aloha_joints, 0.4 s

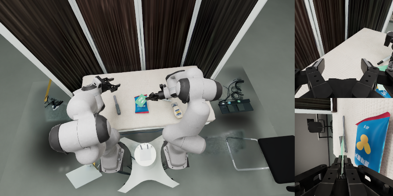R joints -27 20 25 -144 75 115 -113, 399 -51 119, -4 94 -35, 0 -35 -94, 4. L joints 26 -21 -16 -157 -98 125 86, 473 188 285, 61 -67 -43, -74 -67 0, 70. Camera -180 -47 1235, 47 0 -89, -5 -100 -2
[0.452, -0.362, -0.277, -2.748, -1.706, 2.187, 1.504, 0.83, -0.466, 0.341, 0.435, -2.507, 1.309, 2.008, -1.969, 0.04]

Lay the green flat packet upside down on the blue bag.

[0.452, -0.362, -0.277, -2.748, -1.706, 2.187, 1.504, 0.83, -0.464, 0.392, 0.427, -2.493, 1.311, 2.026, -2.013, 0.00]
